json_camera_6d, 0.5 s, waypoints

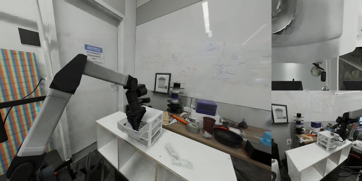R -2 201 474, 27 95 14, 77 -13 -63, 12. Camera 444, 2 -98 -19
{"arm": {"position": [-0.002, 0.201, 0.474], "rotation": [0.579, -0.279, 0.766, 0.768, -0.127, -0.627], "gripper": 0.012}}

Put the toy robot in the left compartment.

{"arm": {"position": [-0.010, 0.151, 0.476], "rotation": [0.535, -0.392, 0.748, 0.746, -0.196, -0.636], "gripper": 0.000}}
